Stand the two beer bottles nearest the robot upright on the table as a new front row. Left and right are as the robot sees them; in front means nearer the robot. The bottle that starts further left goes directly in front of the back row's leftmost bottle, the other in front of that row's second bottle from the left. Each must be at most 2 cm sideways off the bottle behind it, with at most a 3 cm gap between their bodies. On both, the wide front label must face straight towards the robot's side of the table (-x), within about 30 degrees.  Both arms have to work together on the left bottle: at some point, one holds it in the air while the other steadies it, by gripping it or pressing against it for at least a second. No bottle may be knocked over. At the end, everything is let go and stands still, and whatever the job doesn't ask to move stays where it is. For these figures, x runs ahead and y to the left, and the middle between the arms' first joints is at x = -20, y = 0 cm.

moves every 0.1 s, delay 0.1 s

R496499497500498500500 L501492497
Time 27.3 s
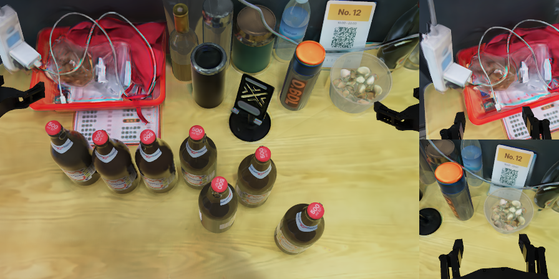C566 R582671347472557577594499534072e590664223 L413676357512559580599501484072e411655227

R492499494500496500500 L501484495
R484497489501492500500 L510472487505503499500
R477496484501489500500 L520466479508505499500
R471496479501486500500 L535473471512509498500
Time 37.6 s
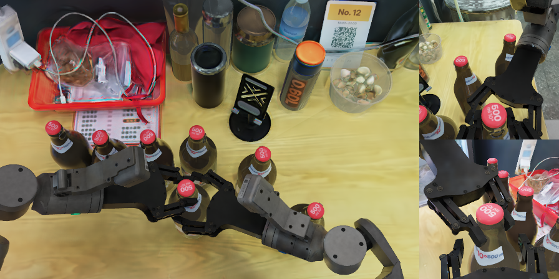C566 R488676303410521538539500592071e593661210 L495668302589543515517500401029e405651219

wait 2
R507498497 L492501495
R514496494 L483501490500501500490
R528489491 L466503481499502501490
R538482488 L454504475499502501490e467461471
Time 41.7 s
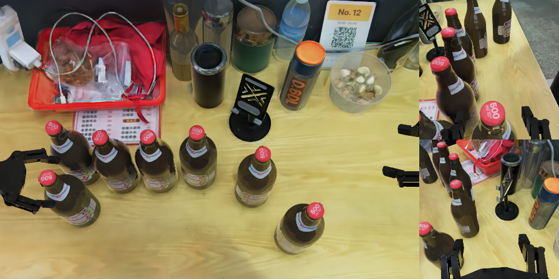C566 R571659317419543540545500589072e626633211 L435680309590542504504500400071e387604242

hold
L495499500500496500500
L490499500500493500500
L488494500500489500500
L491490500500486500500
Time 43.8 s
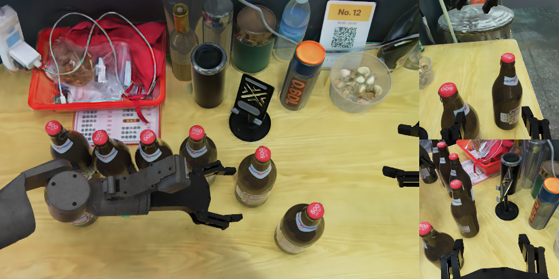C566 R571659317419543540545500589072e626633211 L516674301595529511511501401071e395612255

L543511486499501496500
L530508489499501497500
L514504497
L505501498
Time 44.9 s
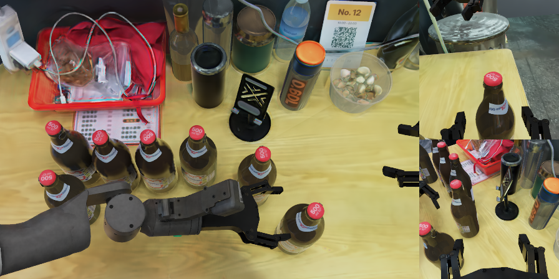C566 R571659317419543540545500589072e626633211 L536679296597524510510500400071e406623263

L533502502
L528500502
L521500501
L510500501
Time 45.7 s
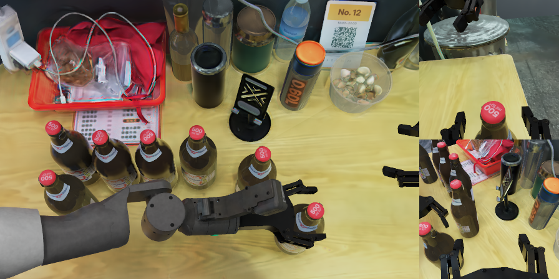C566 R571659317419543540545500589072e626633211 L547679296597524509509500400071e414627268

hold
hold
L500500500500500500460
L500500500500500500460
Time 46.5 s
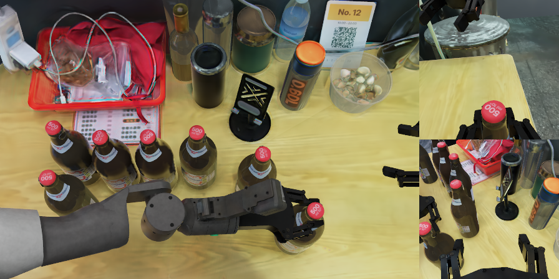C566 R571659317419543540545500589072e626633211 L547679296597524509510500400029e414627268

L500500500500500500472
L500495500
L500490500
L501479500
L502469501
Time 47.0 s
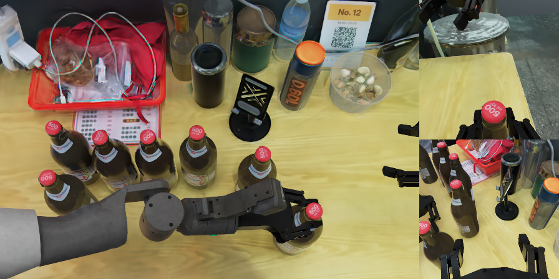C566 R571659317419543540545500589072e626633211 L546679296596526509510499401029e413626268

L504465501502501497490
L505469501502501497490
L504480501
L504487500
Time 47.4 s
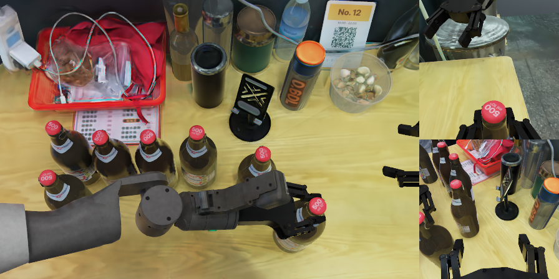C566 R571659317419543540545500589072e626633211 L546671296596526509510499400029e411623268

L503490500
L503490500
L503490500
L504490500
L503492500
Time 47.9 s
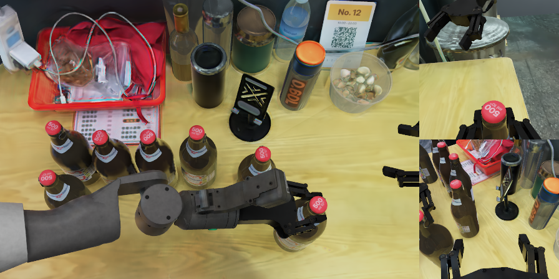C566 R571659317419543540545500589072e626633211 L546670296596526509510499400029e411622268

L502495500
L502497499
L501498500
hold
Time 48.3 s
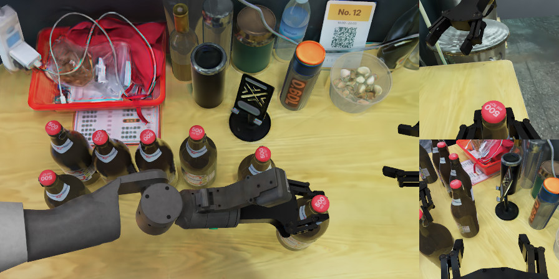C566 R571659317419543540545500589072e626633211 L547669296596525509509500400029e411622268

hold
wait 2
L491500500500499500490
L482500500
L462502501500496501490
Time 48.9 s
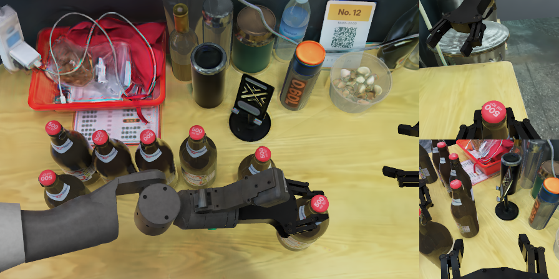C566 R571659317419543540545500589072e626633211 L545668296597524509510500400029e409622266

L448504501500494501490
L440505498500492501490
L439505495500491501490e463490448
L438504491499490501490e466489442
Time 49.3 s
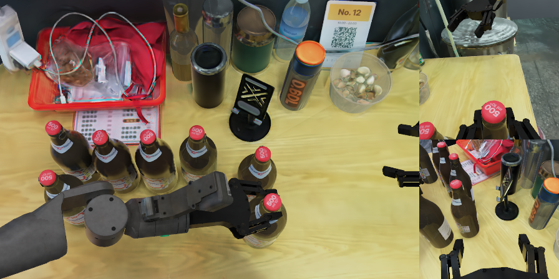C566 R571659317419543540545500589072e626633211 L525668297595524518518501402029e396617253

L438504489499489500490
L439502487499486500490
L439504485498485500490
L439505489498483500490
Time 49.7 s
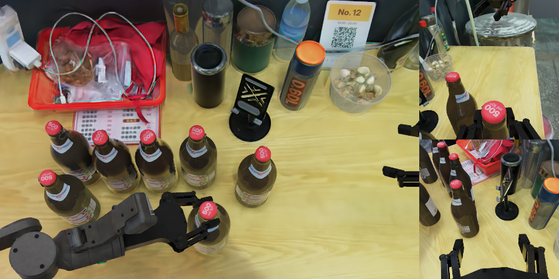C566 R571659317419543540545500589072e626633211 L500668294591524534535501406029e385610231

L439505494499481501490
L440505507499479501490
L442505516498479500490
L447505526499480500490
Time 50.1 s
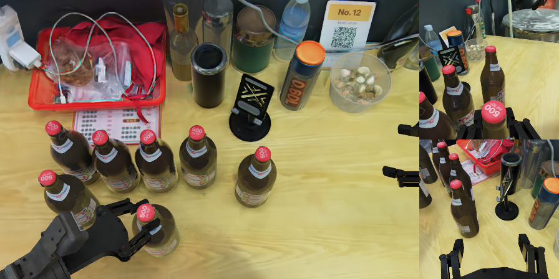C566 R571659317419543540545500589072e626633211 L476668295579524557559500419029e382601213

L450509530499480501490
L464514524499485501490
L475519516499490501490
L488522506499496500490
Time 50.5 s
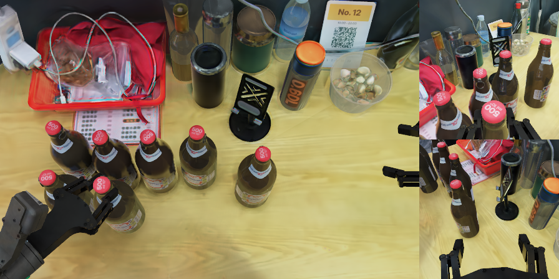C566 R571659317419543540545500589072e626633211 L459671307562524575577500436029e382600211

L495522500
L499520497
L499516497
L499509498
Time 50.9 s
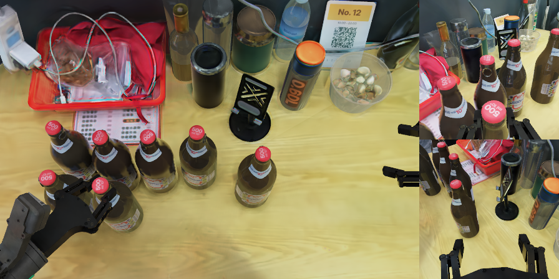C566 R571659317419543540545500589072e626633211 L458678308561523576578500438029e382603215

L499505498
L499504498
L498504498
L498503497
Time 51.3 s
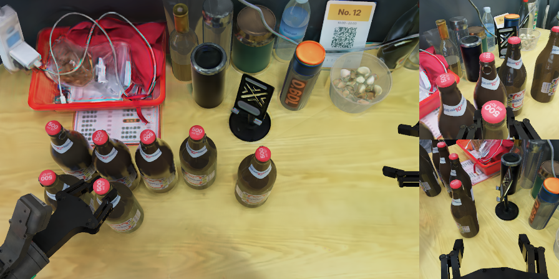C566 R571659317419543540545500589072e626633211 L458679308561523576578500438029e382604216

L499503498
L499503498
L499503498
L499503499
L499502499
L499502499
L499502499
L499502499
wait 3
L500501500499500501540
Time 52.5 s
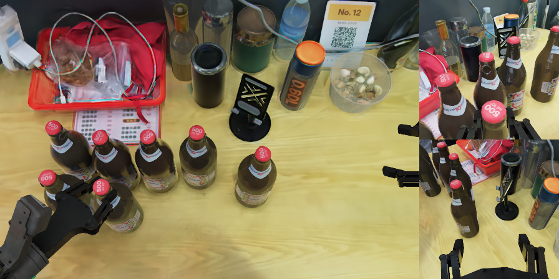C566 R571659317419543540545500589072e626633211 L458679308561523576578500437029e382604216

L500501500499500501540
L500500500500500500539
L501498501501500499519
L500499501500500500505
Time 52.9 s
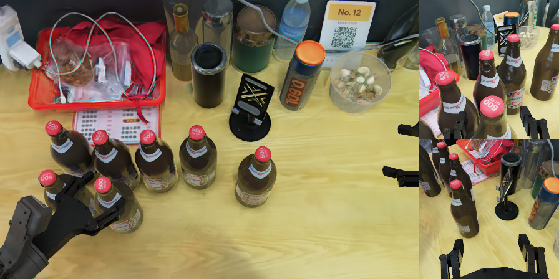C566 R571659317419543540545500589072e626633211 L457679308561524576578500438069e382604215

hold
hold
hold
L495499493
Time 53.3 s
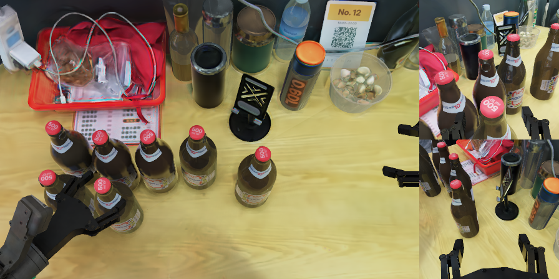C566 R571659317419543540545500589072e626633211 L458680308561525576578500437071e382603215

L491499485
L487500469
L486499457
L490500462
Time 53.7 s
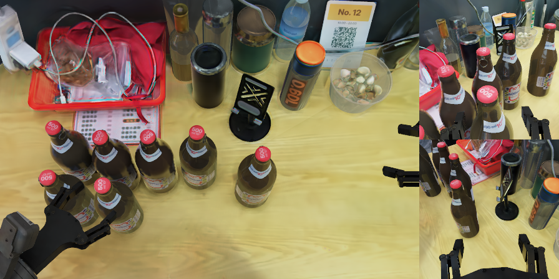C566 R571659317419543540545500589072e626633211 L454678300561523576578501437071e382600210

L495501472
L499500485
L499502494
hold
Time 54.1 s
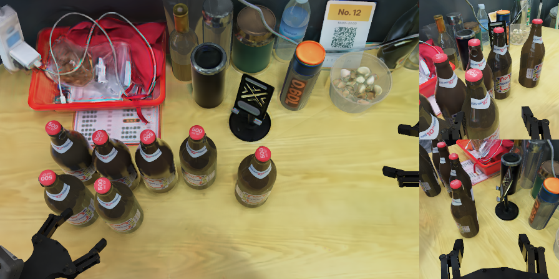C566 R571659317419543540545500589072e626633211 L451678291561524576578500438071e382595204

hold
hold
hold
hold
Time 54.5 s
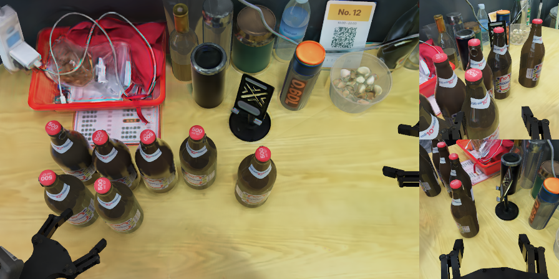C566 R571659317419543540545500589072e626633211 L452678290561524576578500438071e382595204

hold
hold
hold
hold
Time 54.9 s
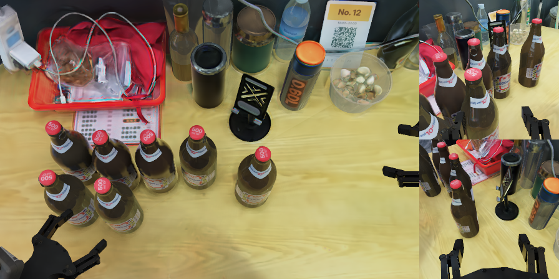C566 R571659317419543540545500589072e626633211 L452678290561524576578500438071e382595204

hold
hold
hold
hold
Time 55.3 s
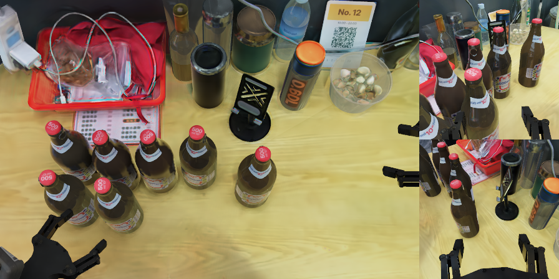C566 R571659317419543540545500589072e626633211 L452678290561524576578500437071e382595204

done
